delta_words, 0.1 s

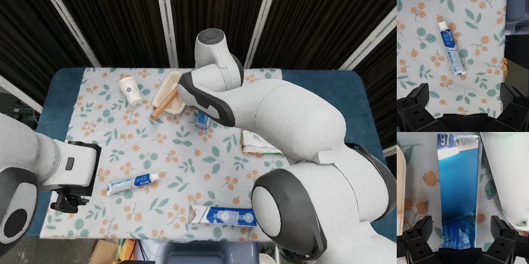R 26 784 444, 0 100 -1, 97 0 -22, 72. L -269 541 88, 0 100 0, -5 0 -100, 85. Camera 847, -1 93 36, 100 1 0

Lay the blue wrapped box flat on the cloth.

R down 26 away 2 tipaway 0 open 1
